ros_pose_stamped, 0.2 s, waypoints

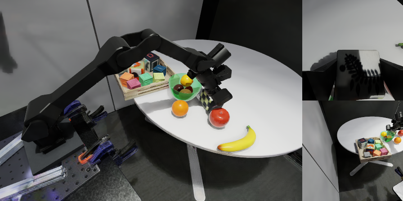R 609 -211 69, 57 -29 -76, -46 -89 0, 67. Camera 73 -383 501, 47 53 -70, 75 -66 0
pose: {position: {x: 0.6093, y: -0.2114, z: 0.0691}, orientation: {x: 0.912, y: -0.223, z: 0.334, w: 0.079}}
gripper: {position: 0.0667}

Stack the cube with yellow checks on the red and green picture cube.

pose: {position: {x: 0.6094, y: -0.2116, z: 0.0691}, orientation: {x: 0.912, y: -0.223, z: 0.334, w: 0.079}}
gripper: {position: 0.0591}
